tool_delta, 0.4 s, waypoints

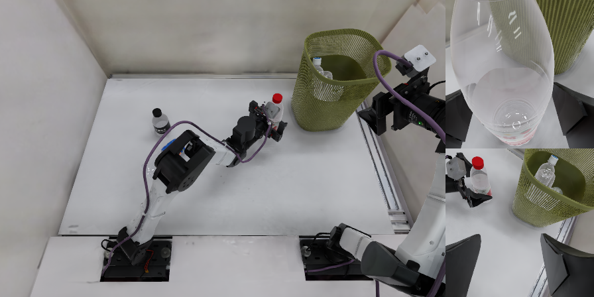R 355 457 382, -37 42 83, 84 -24 49, 72. L 193 750 566, 70 -3 71, 71 1 -70, 89. Camera 852, 0 87 50, 100 0 0

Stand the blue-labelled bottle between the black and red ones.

R500500501500500500501 L521499453499501501500
